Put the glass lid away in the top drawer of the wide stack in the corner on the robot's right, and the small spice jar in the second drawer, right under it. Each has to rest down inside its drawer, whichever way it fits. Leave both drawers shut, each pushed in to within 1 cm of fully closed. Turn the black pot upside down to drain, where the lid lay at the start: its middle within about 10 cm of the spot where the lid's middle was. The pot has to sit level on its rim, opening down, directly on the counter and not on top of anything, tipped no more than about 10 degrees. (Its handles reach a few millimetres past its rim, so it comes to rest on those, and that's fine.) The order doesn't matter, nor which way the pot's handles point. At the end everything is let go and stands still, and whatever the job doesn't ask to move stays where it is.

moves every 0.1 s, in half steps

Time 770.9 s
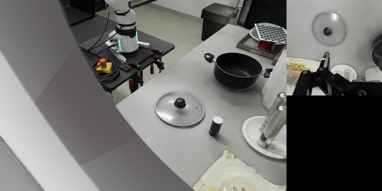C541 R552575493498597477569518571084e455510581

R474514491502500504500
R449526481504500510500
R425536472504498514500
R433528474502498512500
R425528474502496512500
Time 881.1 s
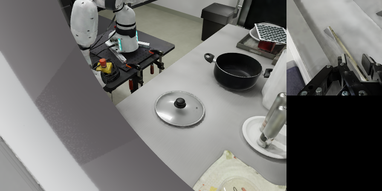C541 R373713470415553495553582480030e450566488

R502498498500500500469
R502498498500500500472
R502500498502500500478
R502498498502500500478
R502500498500500500478
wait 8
R506498504510496496490
R508498508518494493490
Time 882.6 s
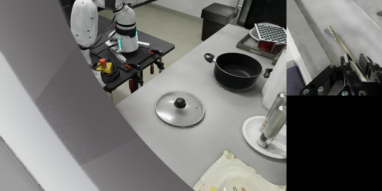C541 R373713470415553495553583481022e450565488

R512498512526492489490
R514500514530492487479
R517500518532492483481
R519500519531494481482
R519500521531494481483
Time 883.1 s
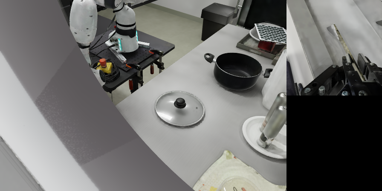C541 R374713471417556497556583499016e450564488

R521500521531494481484
R523502523531494481485
R523502525531492481486
R525502527531492479487
R527502529531492479490
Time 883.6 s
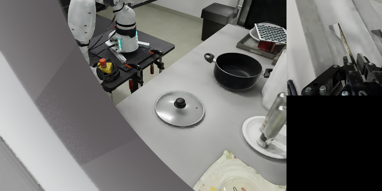C541 R375712473421561502561578517013e449561489

R529504531531492479490
R531504533531490481490
R533504535531490481490
R537506539531490479490
R539506543531490479490
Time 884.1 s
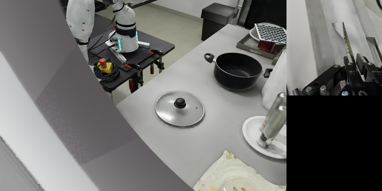C541 R375712474424565505562570536011e449560490

R543506545531490479490
R545508549531492477490
R550508553531492477490
R554508556531492475491
R556508560531492475491
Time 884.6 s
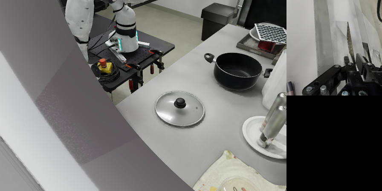C541 R377711475427568509562559552009e449558491

R560510566531492475491
R564510570531492475491
R568510574531494475491
R568510574529494475492
R566510572525498477492
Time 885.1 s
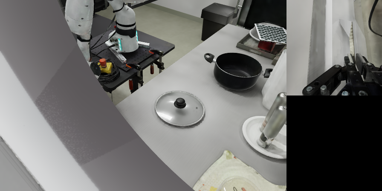C541 R381711480431571514561545565009e449556492

R564512568521500479492
R560512564517500481492
R556512560517500481492
R556512558516500484492
R554512558516500484492
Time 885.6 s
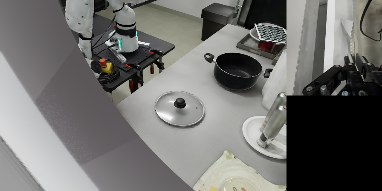C541 R384711484434573517560538570009e449554492

R554512556516500484492
R550512553514502486492
R545512549512504486492
R543512545510504488492
R541512543510504488492
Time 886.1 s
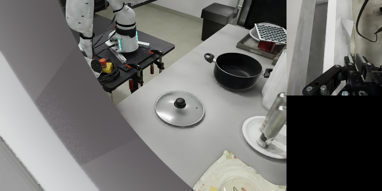C541 R386711485435574518560535572009e449554493

R539512541508504490492
R539512541508504490492
R539512541508504490492
R539512541508504490492
R527500519504502494515
R512488498500500500515
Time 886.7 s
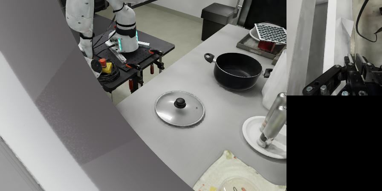C541 R386711485435574518560535572013e449553493

R520482497500500500515
R526474495500500500506
R546458489500500498500
R562442486500500496500
R579438476498500492500
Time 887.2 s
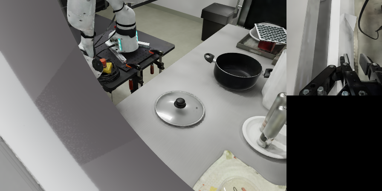C541 R389708481436575516560535572023e451551494

R589438467496500490500
R581448474496500492500
R579454470494500490500
R579460468492498490500
R577466468492498490500
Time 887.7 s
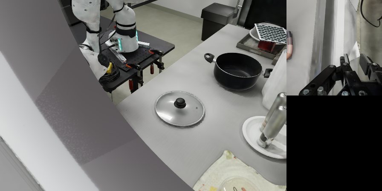C541 R400701471439579509559537571023e455543497

R579470462492498488500
R583474456490500486500
R577476458492500486500
R573482448492498484500
R564486442494498484500
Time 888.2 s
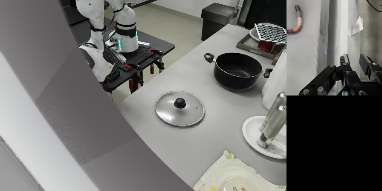C541 R411698460443582502560539570023e458540499

R556492440494498486500
R545496459498498488500
R537500465498498488500
R533504471500498488500
R529508471500498490500
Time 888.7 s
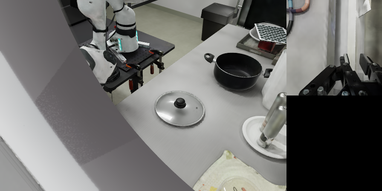C541 R416696450447585498560539570023e458539499

R527510475500498490500
R525512479502500490500
R526516483502500490500
R524516485502500490500
R524516487502500490500
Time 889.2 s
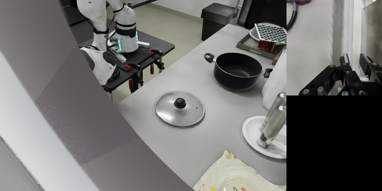C541 R417696445449586497560539570023e458540498

R524516487502500490500
R524514489502500490500
R522514495502500492500
R520512499502500492500
R518512503502500492500
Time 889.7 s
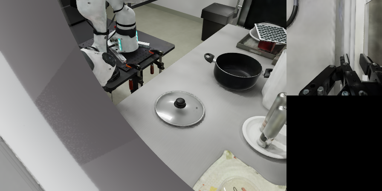C541 R418697443450586496560538570023e457541498

R518512505502500492500
R518512505502500494500
R518512505504500494500
R516510506
R512506504
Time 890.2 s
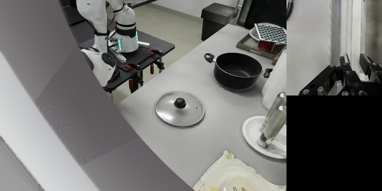C541 R420698444452588497561536570023e457541498

R506502502
hold
hold
hold
R500518500500500500519
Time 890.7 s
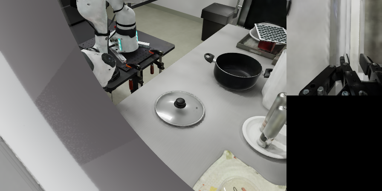C541 R420698444453588498562535570024e457542497

R500540498498500500519
R500560496498500500517
R498572492498500502508
R494558490
R494536488
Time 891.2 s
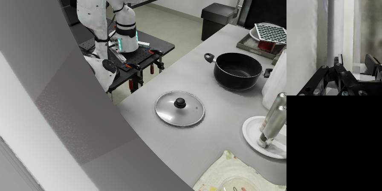C541 R421707445454589499562533571043e457548494

R494516486494500504500
R494504488494500504500
R502500496
R508498502496500502500
R514500510
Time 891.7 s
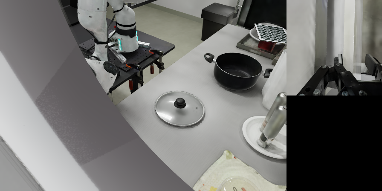C541 R422709444453588498562534571043e457550492

R518500515
R523500521500500498500
R529500527
R541500533504500494500
R551500539506500492500
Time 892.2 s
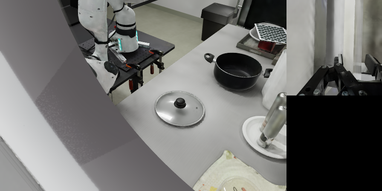C541 R422709444453588498561535571043e458550493

R565498546508500488500
R578498552508500486500
R586498554509498482500
R590498555509498480500
R590496555511498480500
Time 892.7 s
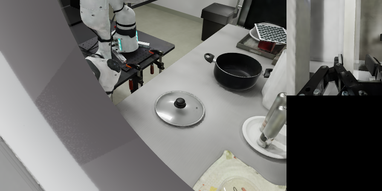C541 R430709449458591500563529572043e458548494

R586494556511498480500
R586492558511498478500
R584490562513500478500
R588488566513500476500
R592486571515498474500
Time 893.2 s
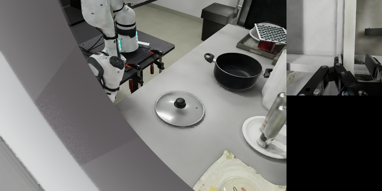C541 R442710455468595506565517574043e456545495

R594484575515498474500
R596482579517498473500
R596482581517500475500
R594480583517500477500e495468524
R570480566514498484500e503472520
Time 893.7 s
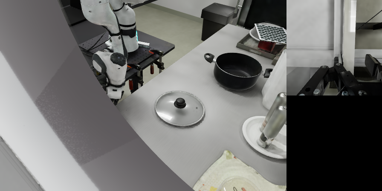C541 R456709465482597514566502575043e453543498

R564480564512498488500
R556480560512498490500
R550480557512498492500
R539480547510498494500
R535480545508498496500
